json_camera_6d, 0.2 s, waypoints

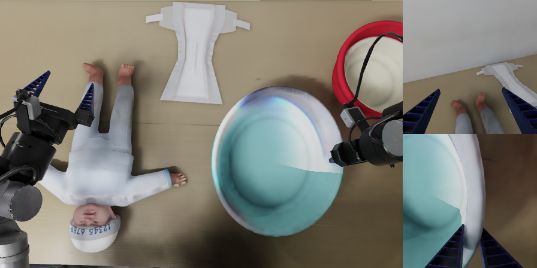R 355 66 867, -20 17 96, 96 -16 23, 24. L -298 -120 739, 27 -89 37, 96 28 -4, 103. Camera 970, -1 -14 -99
{"right": {"position": [0.355, 0.066, 0.867], "rotation": [-0.193, -0.972, 0.135, 0.960, -0.158, 0.231], "gripper": 0.024}, "left": {"position": [-0.298, -0.120, 0.739], "rotation": [0.071, -0.366, -0.928, 0.959, 0.280, -0.038], "gripper": 0.103}}

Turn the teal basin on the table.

{"right": {"position": [0.353, 0.064, 0.868], "rotation": [-0.246, -0.958, 0.145, 0.950, -0.208, 0.232], "gripper": 0.000}, "left": {"position": [-0.298, -0.120, 0.739], "rotation": [0.071, -0.366, -0.928, 0.959, 0.280, -0.038], "gripper": 0.103}}
